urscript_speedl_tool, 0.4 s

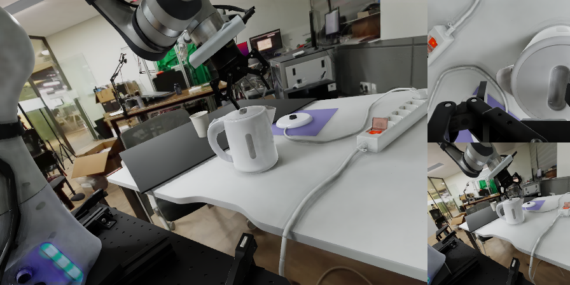R 76 118 554, 34 94 -6, -92 35 17, 89. Camera 307, -10 34 93, 96 29 0

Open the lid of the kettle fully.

speedl(in_tool([0.001, -0.002, 0.026, -0.01, 0.00, -0.02]), a=5)
rq_move(1)
